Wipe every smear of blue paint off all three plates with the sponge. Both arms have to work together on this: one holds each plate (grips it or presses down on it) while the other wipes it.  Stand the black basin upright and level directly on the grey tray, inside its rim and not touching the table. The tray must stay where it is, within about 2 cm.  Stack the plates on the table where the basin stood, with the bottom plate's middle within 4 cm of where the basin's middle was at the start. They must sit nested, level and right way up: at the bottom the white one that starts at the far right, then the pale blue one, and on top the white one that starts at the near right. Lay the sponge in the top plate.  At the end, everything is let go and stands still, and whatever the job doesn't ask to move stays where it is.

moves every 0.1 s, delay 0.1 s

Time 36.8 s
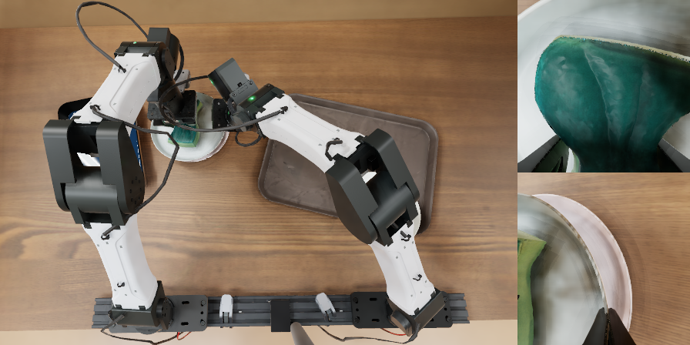C573 R479685343463586534593535513002 L455686340503600500600497502050

R499498503 L504504510
R498500502 L500507508
R498501500 L496507507
R497502499 L492508502
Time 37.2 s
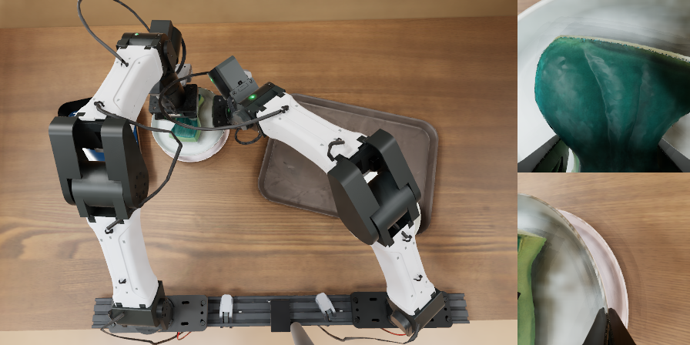C573 R480684344465586537593534510002 L456685342504600499600497502050

R497504497499497501498 L489510497
R496504497499497501498 L488510491
R496504497499497501498 L487510486
R496504497 L487503486
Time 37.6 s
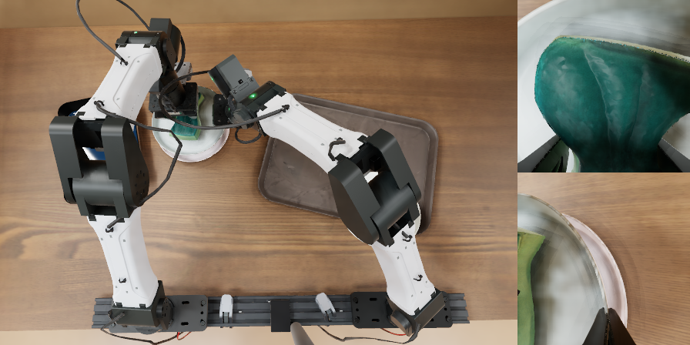C573 R480684344465586537593534510002 L456685343505600499600495502050

R496503498 L488496488
R499509499500500499498 L490483491498501502500
R501514500500500497498 L492470493500502503500
R505520502501501494498 L499459496502502503500
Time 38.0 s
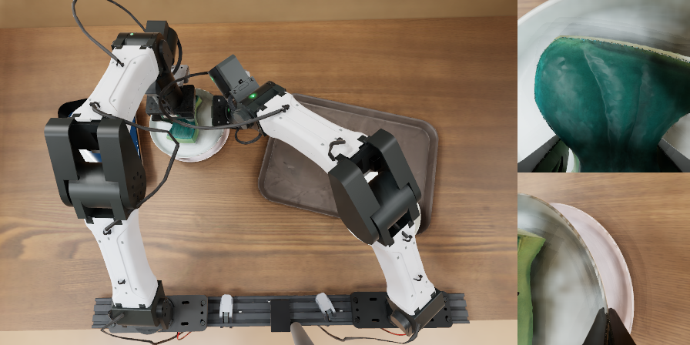C573 R479683343461585535592536513002 L454683340504600497600496502049

R509527503501502491498 L506453499504502503500
R511529502500503490498 L508454504506502503500
R513532499499503489498 L510457506508502502500
R514534497498503489498 L506468504507501501500
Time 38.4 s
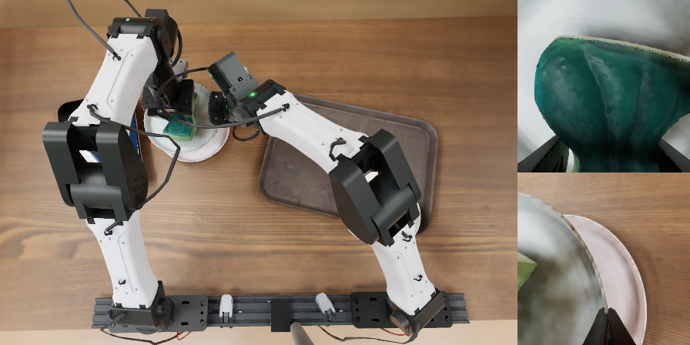C573 R477681345459583537591539514002 L456675339501600493600499500049

R514535497498503489498 L502476502506499501500
R514535497498503489498 L500480502505499501500
R514535497498503489498 L500481502505499501500
R514533497498502490498 L500481502505500501500
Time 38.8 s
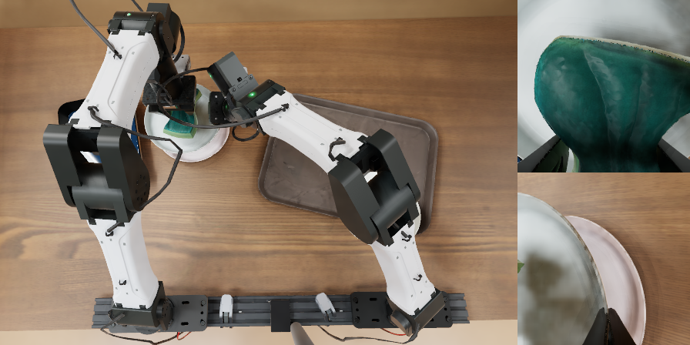C573 R477681345459583538591538514002 L457673339501600494600499500049

R512525497498502491498 L500482501505500501500
R510515497499501494498 L500483501505500500500
R506508497499500496498 L500488501503500500500
R504505497 L500496500
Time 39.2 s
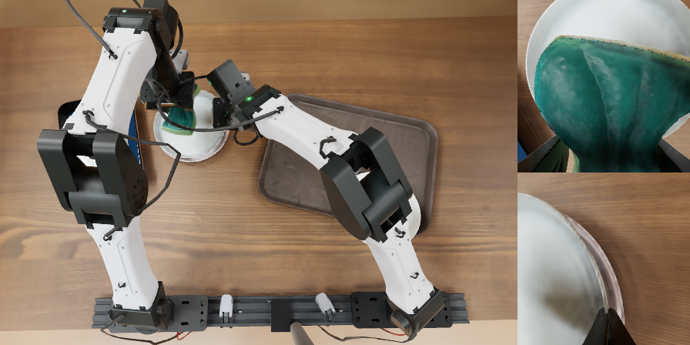C573 R480688345467587538594531512002 L457668340500600499600500500049

R502504496 L500502500
R502504496 L500503499
R501503497 L500503499
R500501498 L500503500
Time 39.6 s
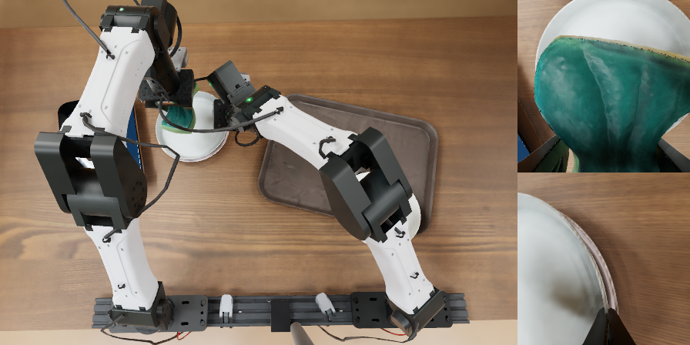C573 R481689345468587537595530512002 L456667340500600500600500500049

L501503500
L500503500
L500503500
L500503500
L500503500
R500500499500500501525 L500503500
R500500500500500501525 L500503500
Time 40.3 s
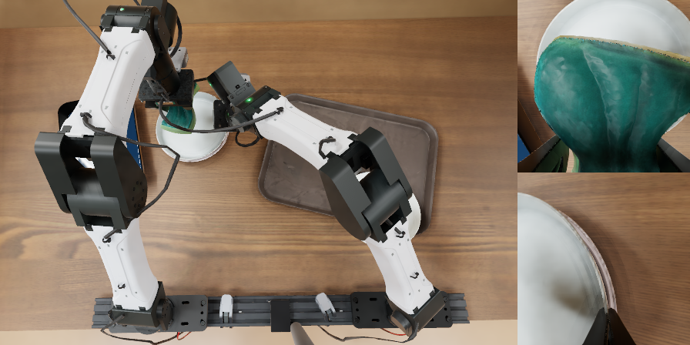C573 R481689345468587537595529512007 L457667340500600499600500500049

R500500500500500501515 L500503500
R499497502 L500503500
R499497502 L500503500
R499497502 L500503500
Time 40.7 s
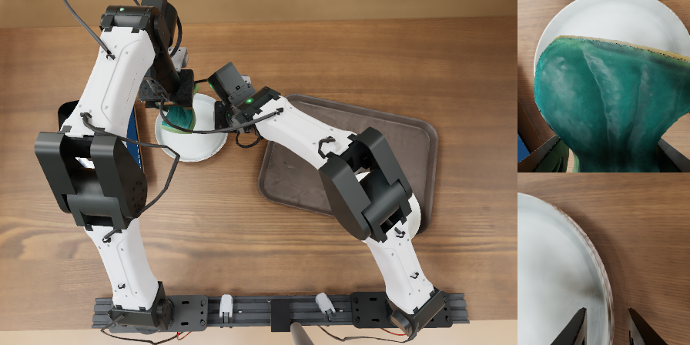C573 R481690344469588536595529512026 L457667340500600499600500500049

R499497502 L500503500
R499498501 L500503500
R501489501 L500502500
R503481501
R504465501
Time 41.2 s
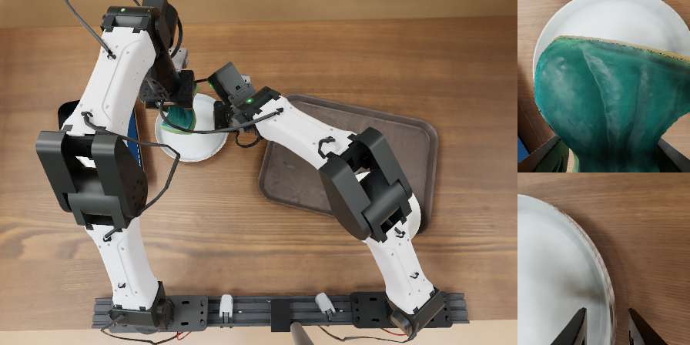C573 R481690344469588536595529512026 L457668340500600499600500500049

R504448505
R505425508505501504500
R506408510508501506500
R528424499508504507500
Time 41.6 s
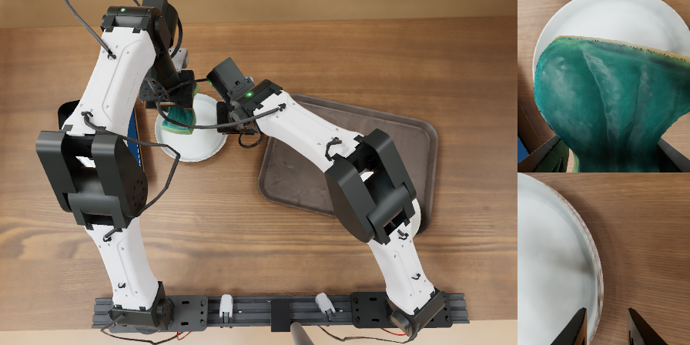C573 R484684340473592530596525510026 L457668340500600499600500500049

R549448487506506507500
R570476471501508504500
R574492466498509502500
R572496463498509502500
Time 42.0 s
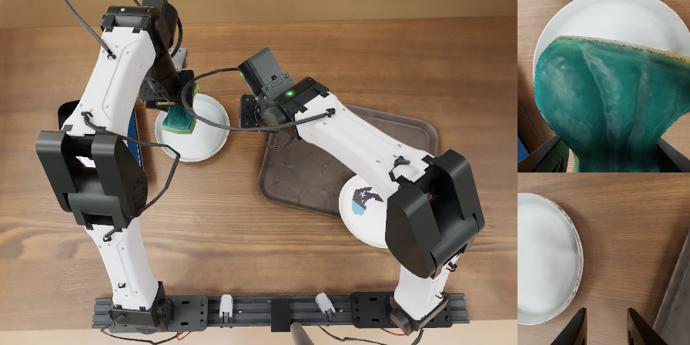C573 R500671334470589535595530505026 L457668340500600499600500500049

R570494464499509502500
R570492464499508503500
R569493465500508503500
R568495465500507503500
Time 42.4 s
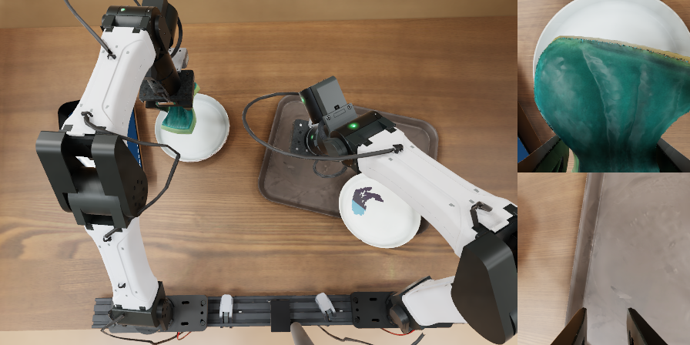C573 R525672320474590534595530493026 L457668340500600499600500500049

R567497464499506502500
R568498463499505502500
R567500461499505502500
R566500460499504502500
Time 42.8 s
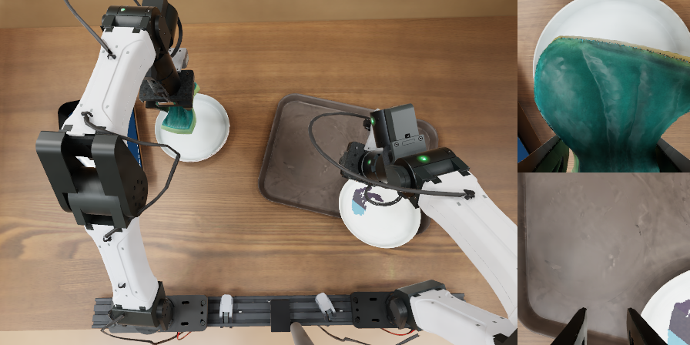C573 R550672307476591535593532480026 L457668340500600499600500500049

R564500461499502502500
R563501462500501502500
R562501462501499501500
R555501466501497501500
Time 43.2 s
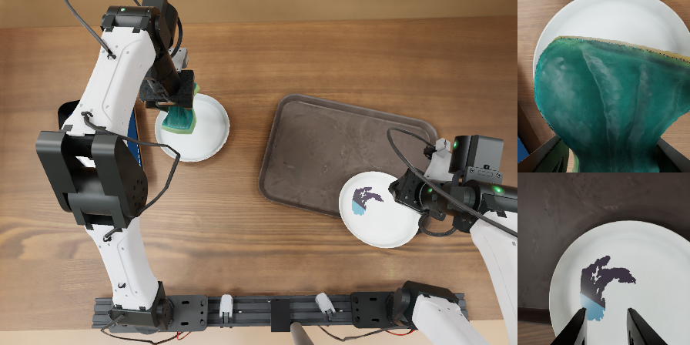C573 R575673293479592533588533465026 L457668340500600499600500500049

R549500470502495500500
R536500479503494500500
R527498487504493499500
R515494496504493499500
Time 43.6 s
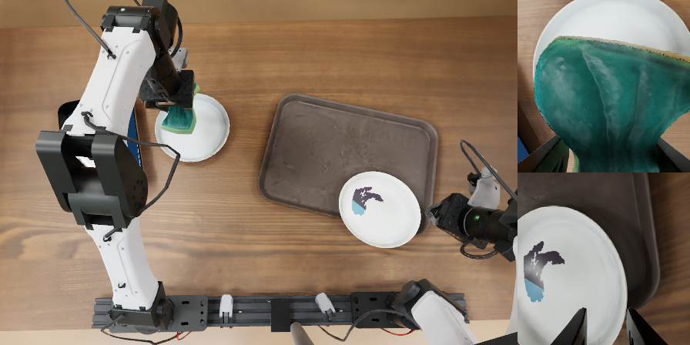C573 R592675282479592532585534460026 L457668340500600499600500500049

R507492502504494499500
R504491505504496499500
R504490506504498499500
R505491505503499499500
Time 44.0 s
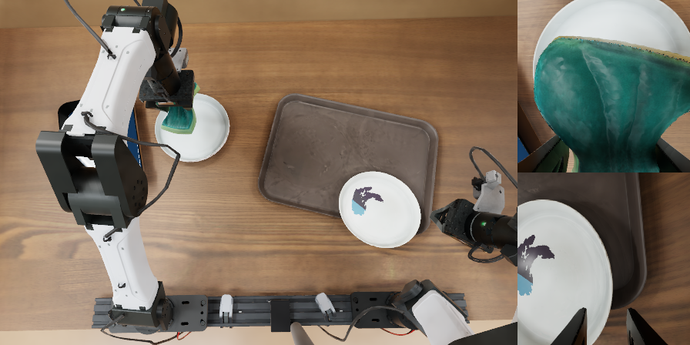C573 R593676280478592532587534465026 L457668340500600499600500500049

R505491505
R504493505
R501496503
R500498501
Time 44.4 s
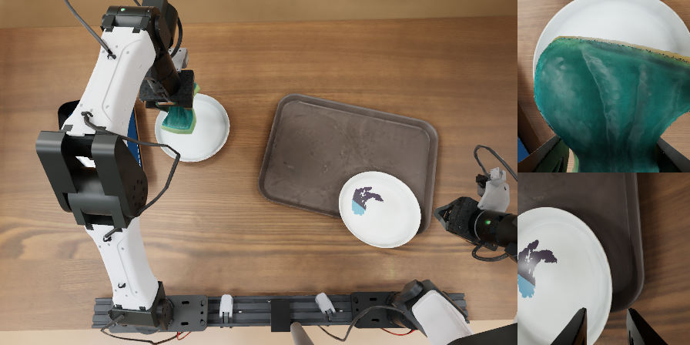C573 R594674282478591534588534466026 L457668340500600499600500500049

hold
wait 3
R498507500
R495515499501500501500
R489527498
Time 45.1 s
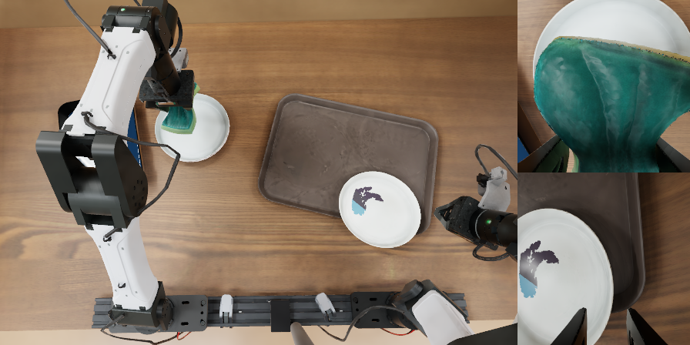C573 R595673282479591535588534467026 L457668340500600499600500500049

R481538494499501505500
R481540493498501505500
R482537494497501505500
R485533495497501505500
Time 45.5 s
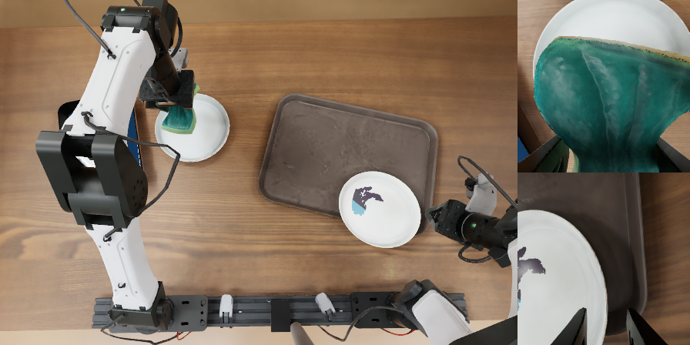C573 R593682283479590538588534467026 L457668340500600499600500500049

R486530495497501504500
R487522493497501504500
R488515492497501504500
R490510493497501503500
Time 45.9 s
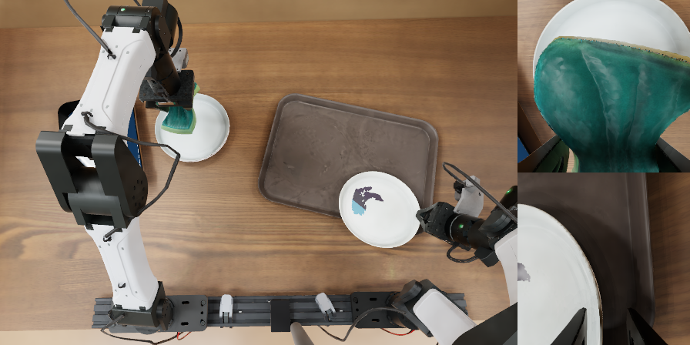C573 R592689283478590538588535467026 L457668340500600499600500500049

R491509494497500502500
R491509493497500502500
R491509493498500502500
R493507494
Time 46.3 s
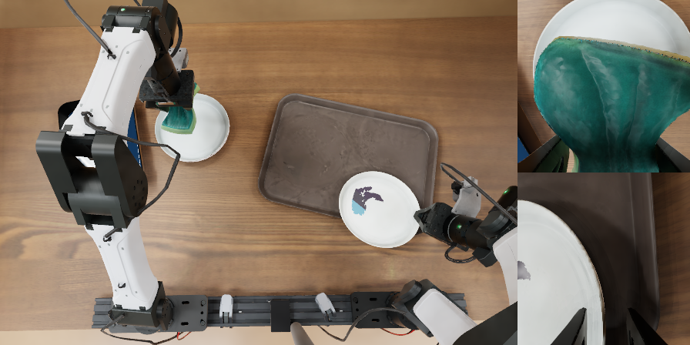C573 R591690283477590537587536467026 L457668340500600499600500500049

R496504497
hold
hold
hold
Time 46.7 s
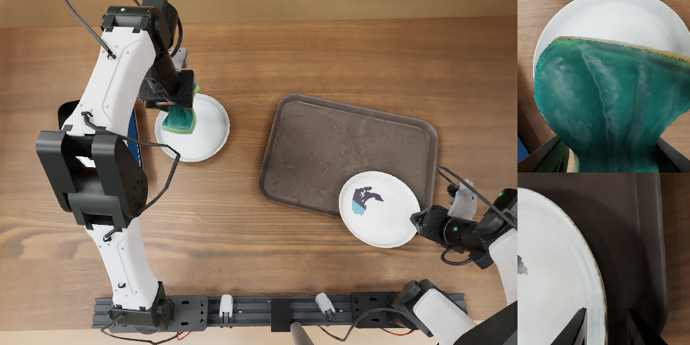C573 R590691282476590536587537466026 L457668340500600499600500500049

hold
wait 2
R500499500500500500474
R500499500500500500474
R500499500500500500493
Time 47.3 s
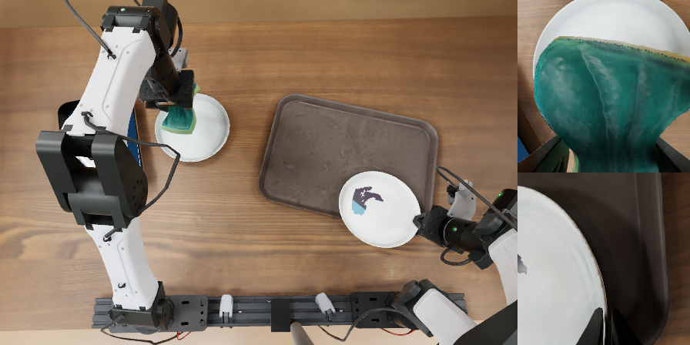C573 R589691282476590536586537466005 L457668340500600499600500500049

hold
hold
hold
R501492499501500499498
R501484499503500498498
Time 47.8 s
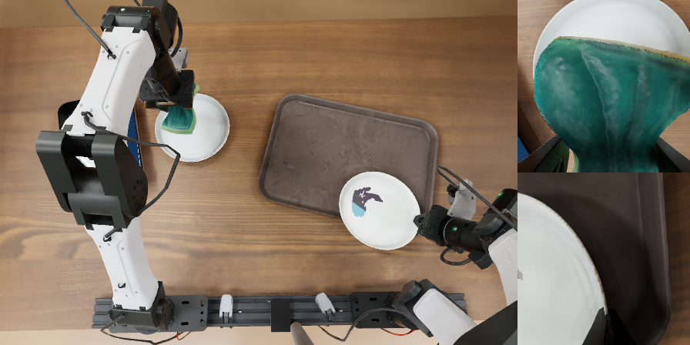C573 R589691282475590536586537466003 L457668340500600499600500500049

R503466503509500496498
R505452507514500494498
R496450519516498494498
R484454529516496495498
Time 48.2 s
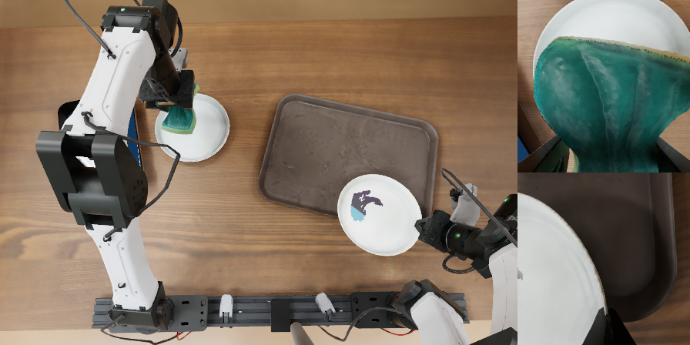C573 R587685279476590537587537466003 L457668340500600499600500500049

R460470536510495499498
R445482540505497502498
R440489542502500503498
R441495539498505504498
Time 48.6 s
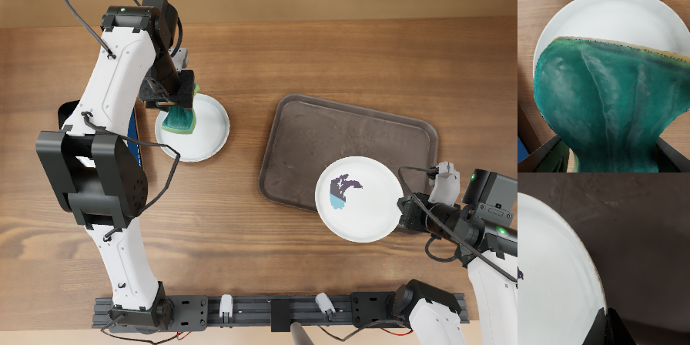C573 R572676290475585547593534488003 L457668340500600499600500500049

R444496540497506503498
R444493545499506502498
R443490549501505501498
R440490549502504501498
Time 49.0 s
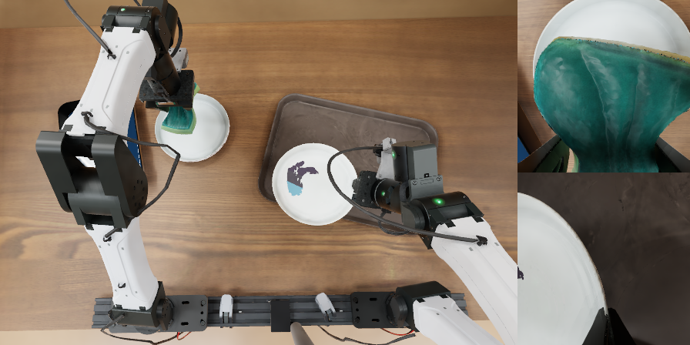C573 R550678301471586541593535493003 L457668340500600499600500500049

R439490549503503501498
R437490550503501501498
R436491550503500501498
R434491551504498502498
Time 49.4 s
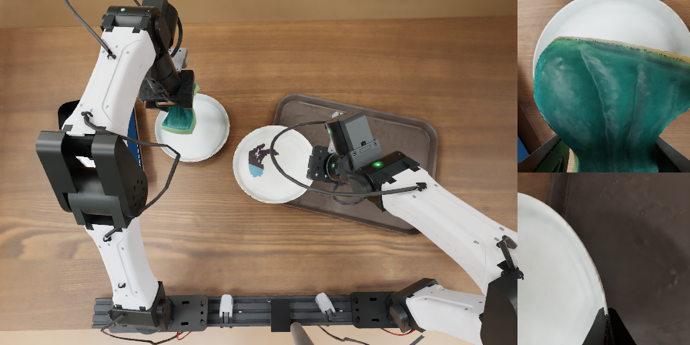C573 R528678314469587538594534497003 L457668340500600499600500500049

R433491550504498502498
R432491550504497502498
R432496548504496502498
R433501547503496502498
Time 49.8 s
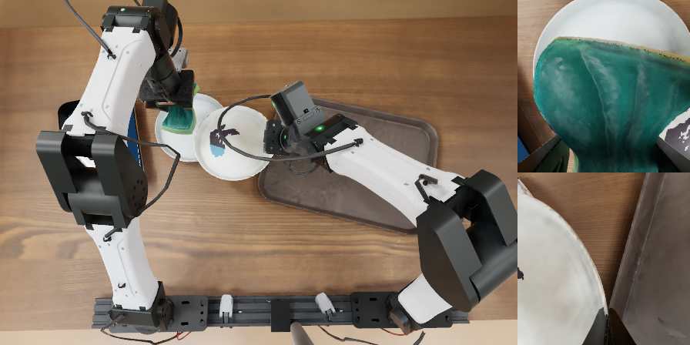C573 R508678326467587537594535503003 L457668340500600499600500500049

R440505541502496501498
R445506537502496501498
R458503530503497502498
R467500525504498502498
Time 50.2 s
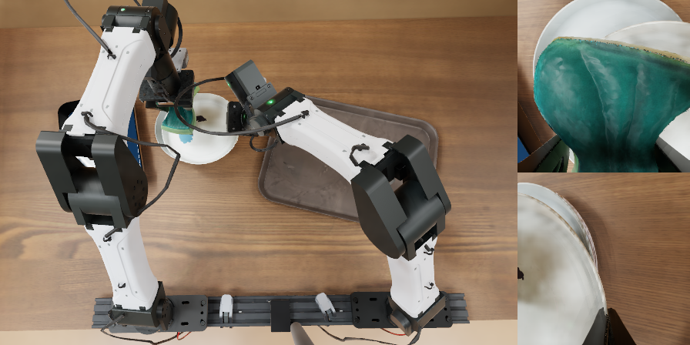C573 R486682339464587534593535510003 L457668340500600499600500500049

R482498516
R489496511
R494496508 L500500500500500500505
R494495508
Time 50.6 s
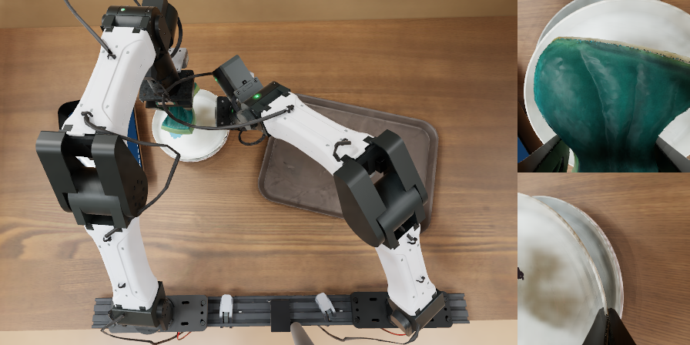C573 R482683342463586534593535511003 L457668340500600499600500500049

R494495509
R494495508
R496497506
R498500503
